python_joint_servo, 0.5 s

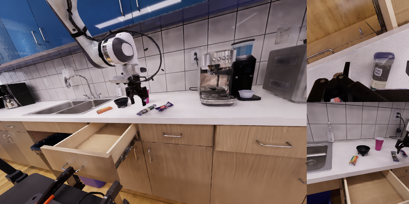R joints -10 14 5 -128 -2 145 14, 553 -43 262, 4 0 -100, 33 95 1, 87. Camera 85 -306 432, 90 33 -30, 30 -94 -14
arm.servo_j([-0.173, 0.250, 0.093, -2.239, -0.036, 2.525, 0.245])
arm.gripper.move(0.087)

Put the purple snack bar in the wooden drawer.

arm.servo_j([-0.243, 0.557, 0.024, -1.720, -0.019, 2.285, 0.221])
